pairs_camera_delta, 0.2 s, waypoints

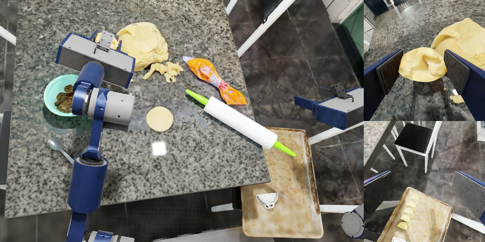R 379 -73 767, -35 -29 89, 91 -32 25, 84. L -196 -210 689, -8 -58 81, 90 31 32, 56. Camera 695, 13 -36 -92

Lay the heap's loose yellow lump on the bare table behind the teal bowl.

R: position x=+1 y=-2 z=-1 rotation rx=+0.2 ry=+0.2 rz=+0.1 grip=-1 | L: position x=-13 y=-2 z=+4 rotation rx=+0.4 ry=+0.4 rz=-1.7 grip=-4
